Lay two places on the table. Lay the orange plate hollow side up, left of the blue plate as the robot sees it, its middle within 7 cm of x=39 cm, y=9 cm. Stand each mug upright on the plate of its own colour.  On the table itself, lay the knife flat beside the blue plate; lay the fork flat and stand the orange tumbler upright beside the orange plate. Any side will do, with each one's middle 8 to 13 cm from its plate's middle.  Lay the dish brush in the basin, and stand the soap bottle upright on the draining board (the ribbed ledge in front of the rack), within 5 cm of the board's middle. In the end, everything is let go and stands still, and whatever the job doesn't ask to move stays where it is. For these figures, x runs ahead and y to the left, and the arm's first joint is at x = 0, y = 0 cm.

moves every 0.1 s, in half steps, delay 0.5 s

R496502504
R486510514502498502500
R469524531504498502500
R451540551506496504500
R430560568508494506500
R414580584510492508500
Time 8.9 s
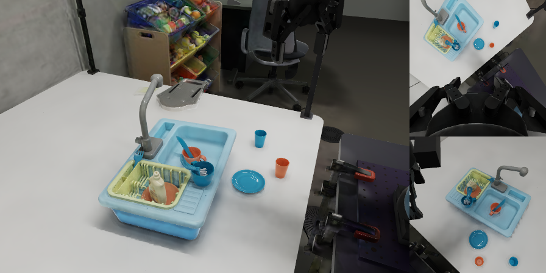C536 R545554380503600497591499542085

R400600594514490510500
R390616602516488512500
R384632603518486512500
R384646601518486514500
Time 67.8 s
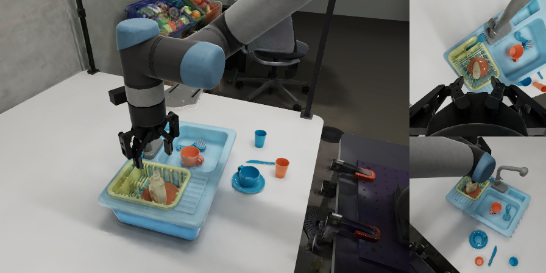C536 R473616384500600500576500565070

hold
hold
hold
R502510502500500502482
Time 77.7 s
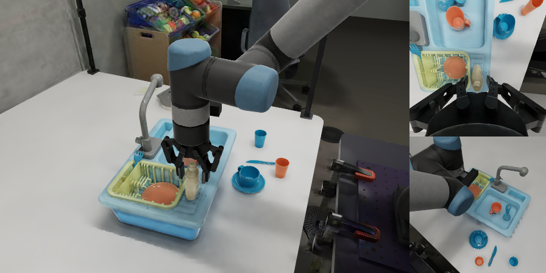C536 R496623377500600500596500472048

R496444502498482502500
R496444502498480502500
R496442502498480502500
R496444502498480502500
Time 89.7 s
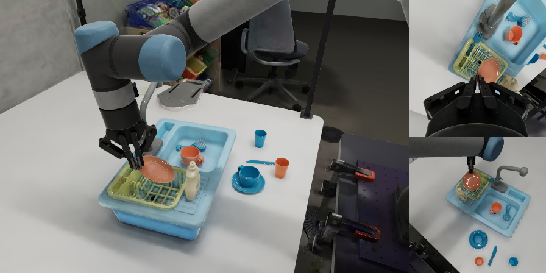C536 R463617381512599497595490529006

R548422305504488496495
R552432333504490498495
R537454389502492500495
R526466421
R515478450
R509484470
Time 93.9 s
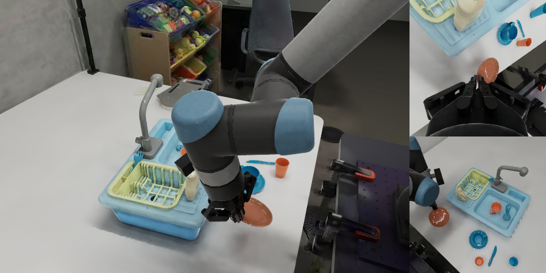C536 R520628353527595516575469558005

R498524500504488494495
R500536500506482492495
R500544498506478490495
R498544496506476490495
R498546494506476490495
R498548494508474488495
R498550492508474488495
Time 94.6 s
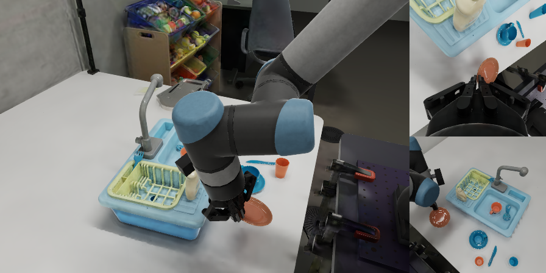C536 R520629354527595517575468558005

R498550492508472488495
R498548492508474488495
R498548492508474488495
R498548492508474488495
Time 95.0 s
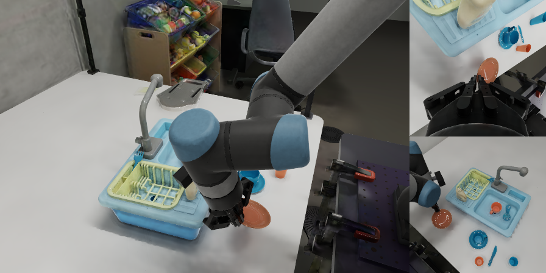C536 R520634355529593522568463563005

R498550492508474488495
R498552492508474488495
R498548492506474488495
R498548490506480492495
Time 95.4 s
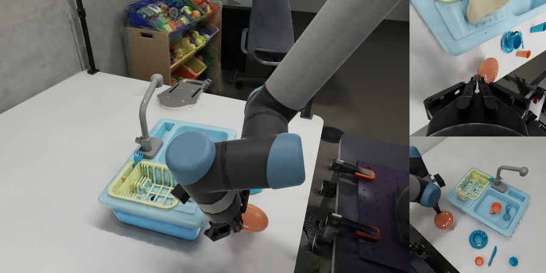C536 R520639355531591528560458568005

R498550490504486494495
R498550490502490496495
R498552490500494498495
R498546490
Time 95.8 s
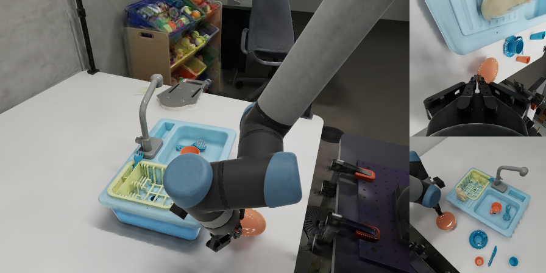C536 R520645355533588535551453572005

R498538490
R498530490
R500522490
R500518490
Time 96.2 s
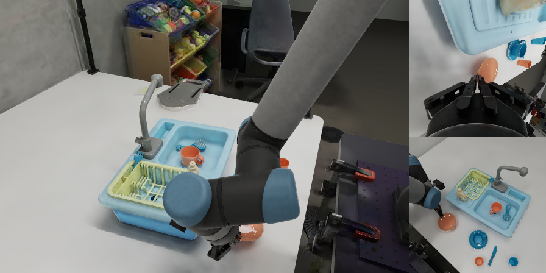C536 R520650355533586538546450574005

R500514490500498500521
R500510490500498500521
R500508490500498500521
R500506490500496498521
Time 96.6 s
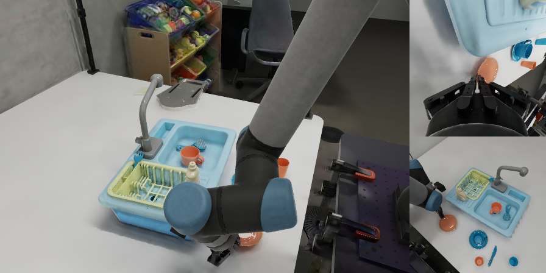C536 R520654355533586538546450574005

R500506490500496498514
R500506490
R500492492
R500478496
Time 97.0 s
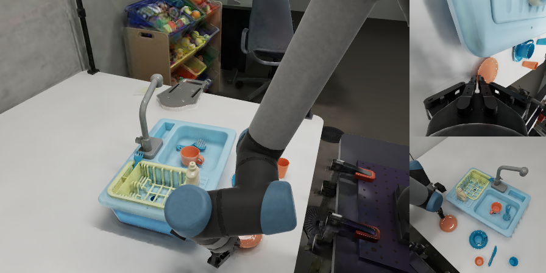C536 R520656355533587538546450574009

R500470498
R498464500500512504540
R498462502502522508540
R498460502502532510540
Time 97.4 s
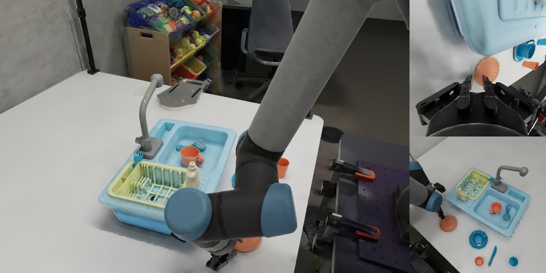C536 R520656354533586539545450574026

R498460504502540512540
R498458506502544514536
R498458508504546514522
R498466510502536512508
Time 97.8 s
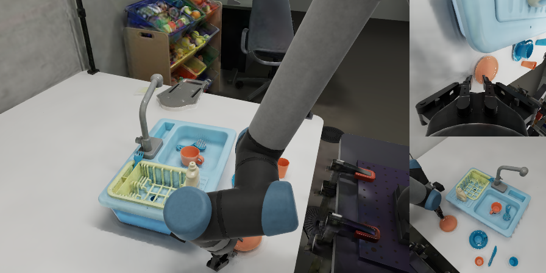C536 R520654353533586538545450574026

R498474510502526508506
R498482512502518506500
R498488512500510504500
R498492512500508502500
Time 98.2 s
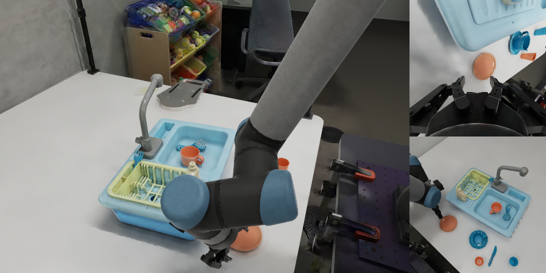C536 R520650352534587535556451567065

R498492512
R498494510
R498496508
R498498506
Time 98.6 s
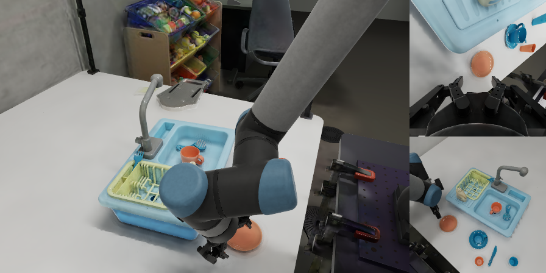C536 R520647352535588531565453560072

hold
hold
hold
hold
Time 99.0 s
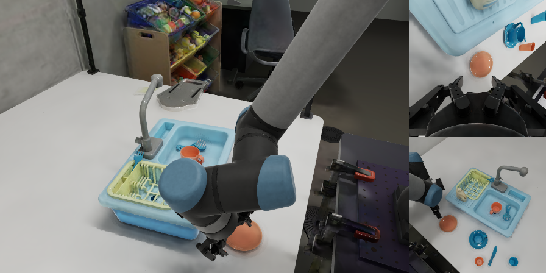C536 R520647353535588530567453558072

hold
hold
hold
hold
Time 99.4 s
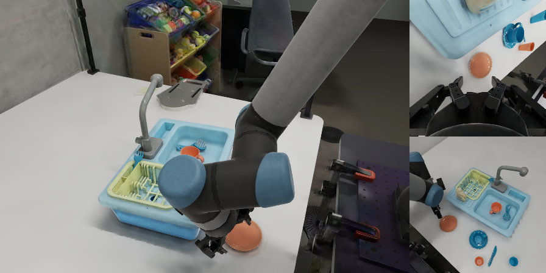C536 R520646354535589530568454557072

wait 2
R504486510500508504500
R515448546502534512500
R534398591503568522500
R559354633505602532500
R585328654507624536500
R573362624507602530500
R582374608507598528500
R570404580505578522500
R553434555504556514500
R537458535502538510500
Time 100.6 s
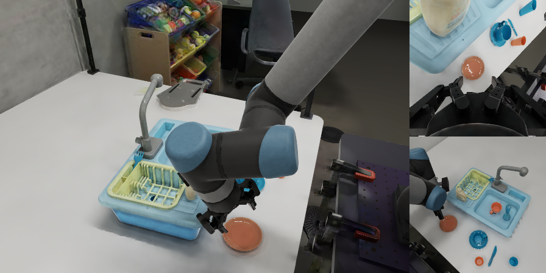C536 R523636363534591523582459540072

R522478518500522504500
R514490510500512502500
R508494506500506500500
R506498504
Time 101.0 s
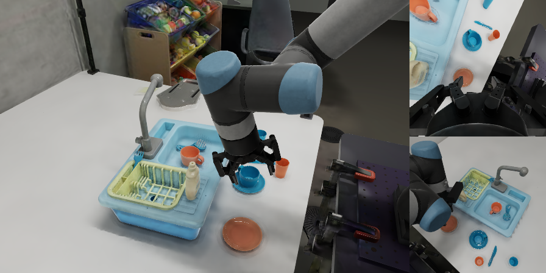C536 R530622376531594514595468505072

R506498502
hold
hold
hold
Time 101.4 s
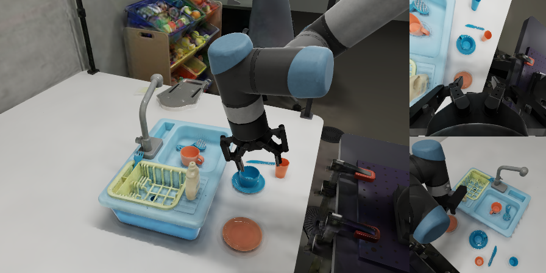C536 R534617379529595510596472491072

hold
hold
R492502504500504502500
R472504517502514506500
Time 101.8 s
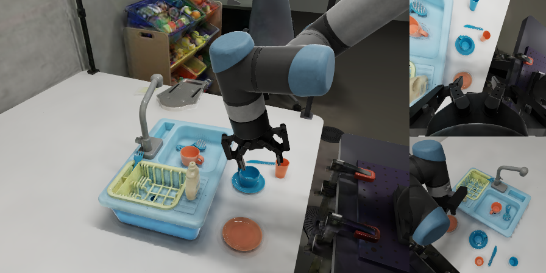C536 R535616380529595509595472490072

R443510539504532512500
R410518566508552518500
R382526593509572524500
R359534619509588530500
R345544640509600532500
R340552656507606534500
R344558664505608534500
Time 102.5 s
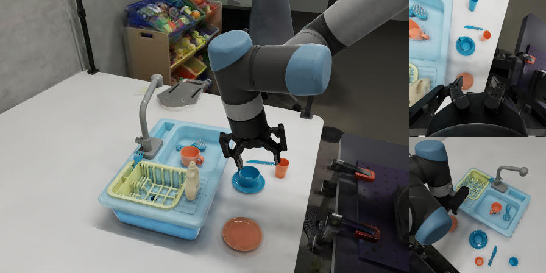C536 R534617381528596509595473486072

R356562663503604532500
R374560653501594528500
R397554632501580524500
R426542600500560518500
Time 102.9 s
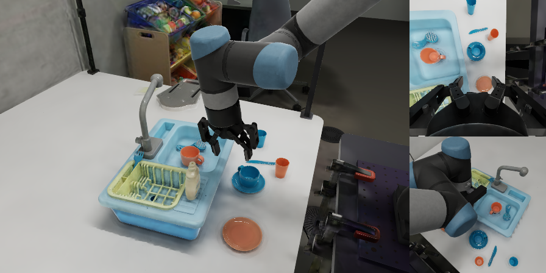C536 R517620394519598504586486452072

R452530567500540512500
R471520539500522506500
R484512522500512504500
R492508512
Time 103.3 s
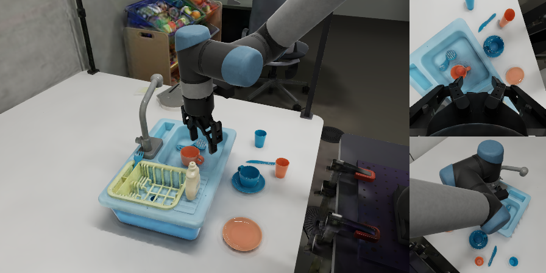C536 R500627413506600501559497420072

R494504508
R496504504
R496502504
hold
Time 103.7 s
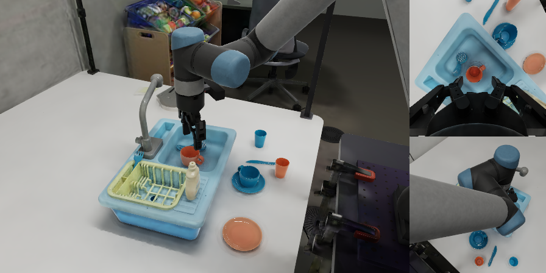C536 R493631422501600500542500409072

hold
hold
hold
hold
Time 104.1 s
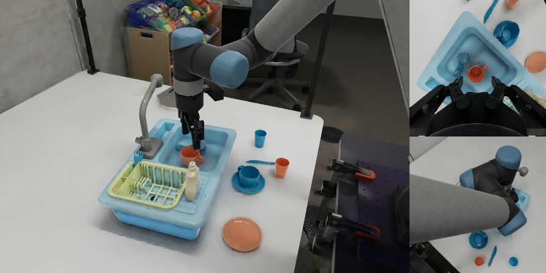C536 R492631423500600500541500409072

R500512500500508500500
R498524502500518500500
R496534502500526500500
R496534502500526500500
R496538502500520500500
R498540502500512500500
R498544500500506500500
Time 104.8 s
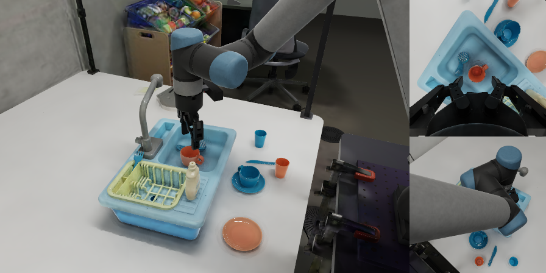C536 R492632424500600500540500408072

R498546500
R500548498
R500540498
R500532498
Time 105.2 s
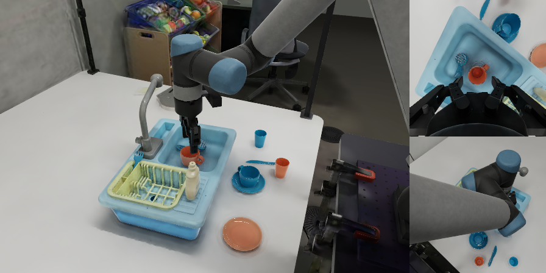C536 R491635424500600500531500405072

R502524496
R502518496500500498460
R502514496500500498460
R502510496500500498460
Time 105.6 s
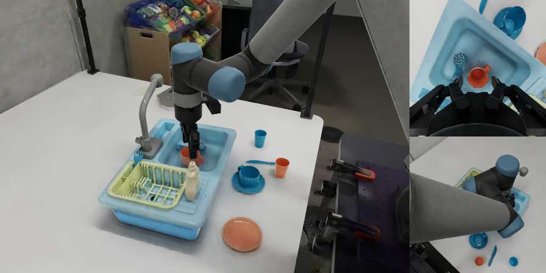C536 R491641425500600500529500404072

R502508496
R500504496500500500460
R500504496500500500460
R500502496500500500460
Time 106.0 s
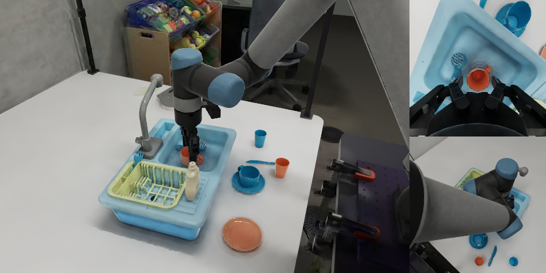C536 R491644425500600500529500404072

R500502496498500500460
R500490496
R500478496
R500466496
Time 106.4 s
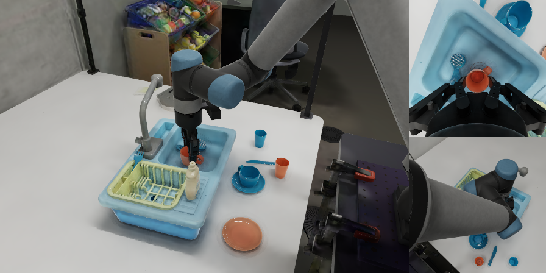C536 R491645425500600500528500404054

R498454498
R498446500
R496442502
R496448502
R496448504
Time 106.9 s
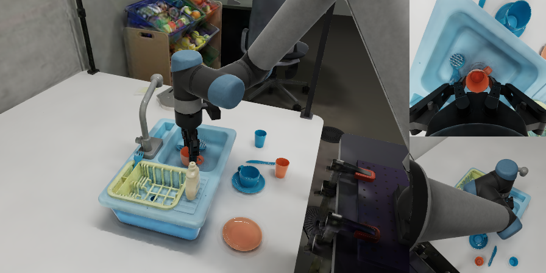C536 R491645424500600500528500404054

R496446504
R496444504
R494440504
R494438504
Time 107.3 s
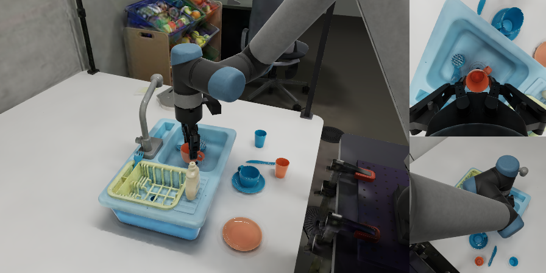C536 R492641424501600499528499404054

R494438504
R496446504
R496458504
R496470504
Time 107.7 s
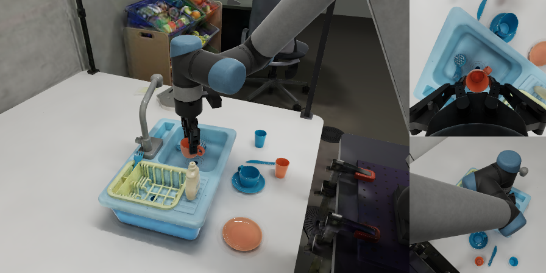C536 R492635424501600499528499404054

R496478504
R496482504
R496486504
R496490502
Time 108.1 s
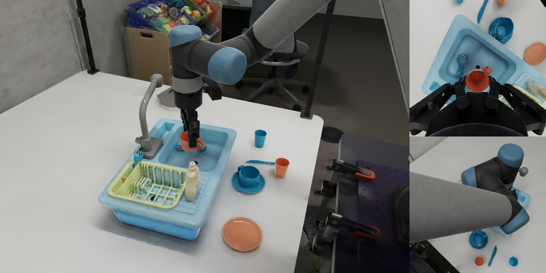C536 R492630424501600499528499404054

R498496502
hold
hold
hold
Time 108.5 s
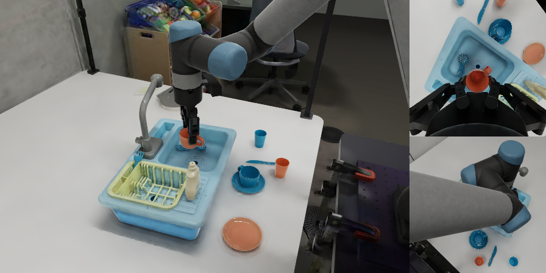C536 R492627424501600499528499404054

hold
hold
hold
R502504498
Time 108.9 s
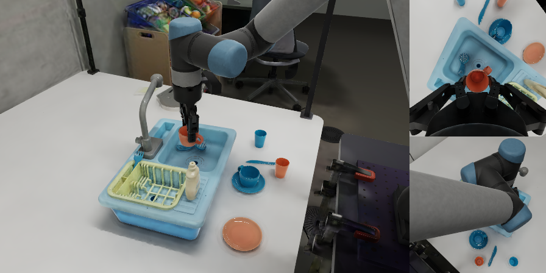C536 R491626424500600500528500404054

R502504498
R502504498
R508502482
R523500443
R549496385
R578490322
R609490270
R592490308
R611494294
R623498299
R628502305
R612502339
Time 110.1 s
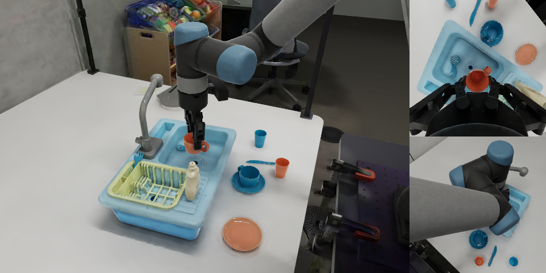C536 R497626413500600499528499404054

R579502386
R548500429
R525498461
R511498478
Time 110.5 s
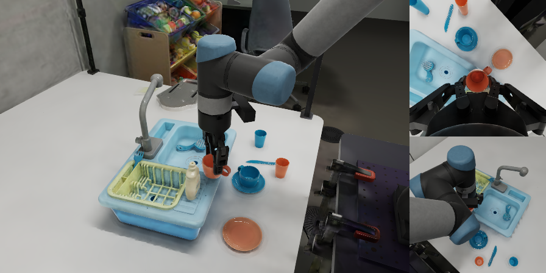C536 R510626389500600499528499404054

R502496486
R500496492
R498498496
hold
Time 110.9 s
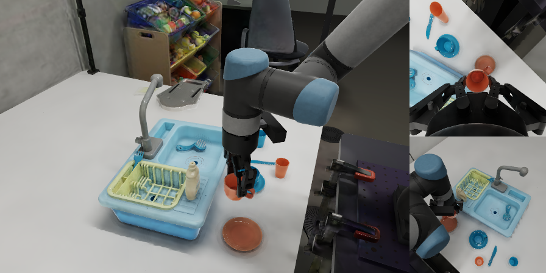C536 R521627374500600499528499404054

hold
hold
hold
hold
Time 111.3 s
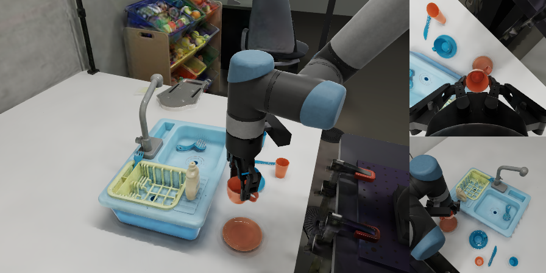C536 R522627372500600499528499404054

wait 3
R500514500
R502550492
R508592482
R517628468
R525640459
R527622461
R523586469
R516552478
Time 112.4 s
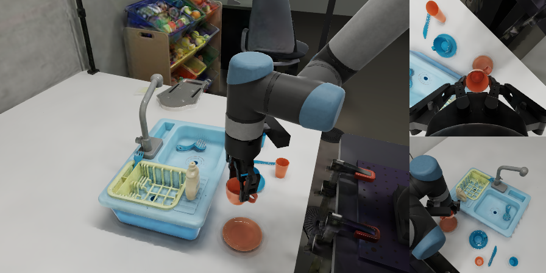C536 R522628371500600500528500404054

R512528484
R508514490
R506506492
R502500496
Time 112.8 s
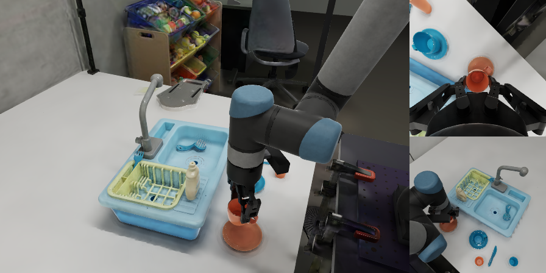C536 R523642369500600500528500404054

hold
R498496500
R498496502
R498494502
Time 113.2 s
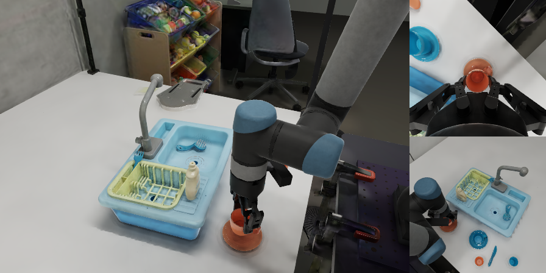C536 R525649366500600500528500404054

R496494504
R496496504
R496498504
hold
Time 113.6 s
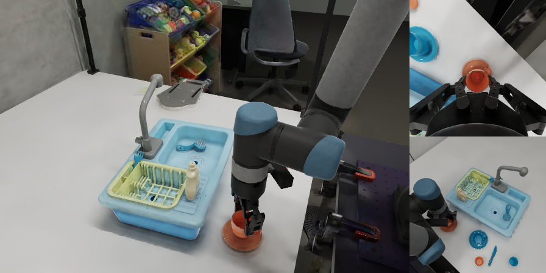C536 R526649365500600499528499404054

hold
hold
hold
hold
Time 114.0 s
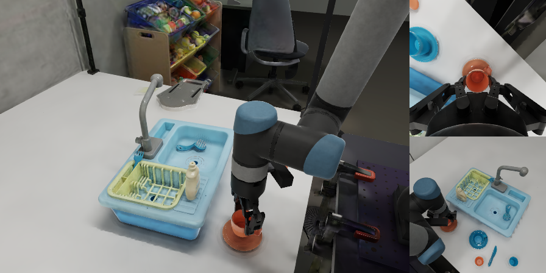C536 R526648365500600499528499404054

R502510500
R502518500
R502526500
R502532500
R502530500
R502526500
R502520500
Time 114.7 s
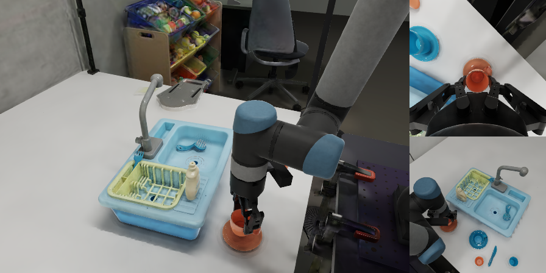C536 R525649366500600500528500404054

R502514500
R502510500500500500516
R502508500500500500516
R502506500500500500516
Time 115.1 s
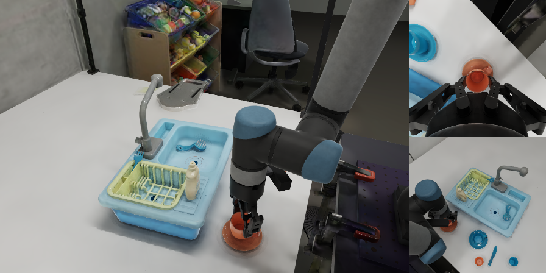C536 R525652366500600500528500404054

R502504500500500498516
R502502500500500498516
hold
R502488500
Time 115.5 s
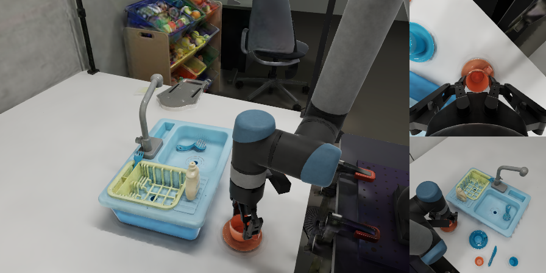C536 R525653366500600500528500404054

R502476500
R500470500
R498460500502510502500
R498456500506520506500
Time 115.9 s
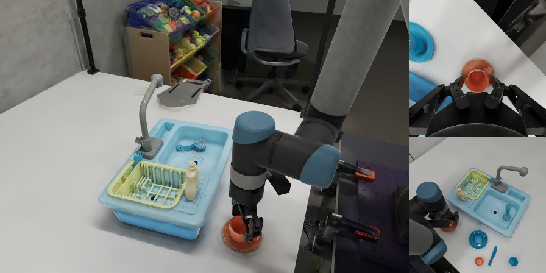C536 R525654366500600500529500404070

R498452500508528506500
R500458498506526506500
R500458498508528506500
R500456496508530508500
